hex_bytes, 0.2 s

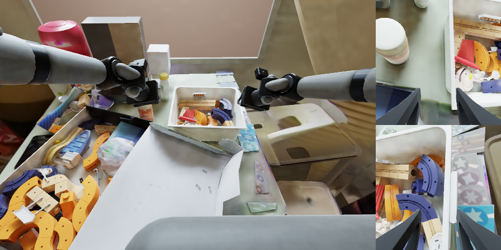R 224 459 574, -24 74 63, 95 31 0, 40. L -122 409 524, 23 78 58, 97 -24 -6, 39. Base. Camera 608, 0 71 70, 100 -1 0

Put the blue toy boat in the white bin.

81E82078980181B7E88987A86B476184779E8358D3800800800
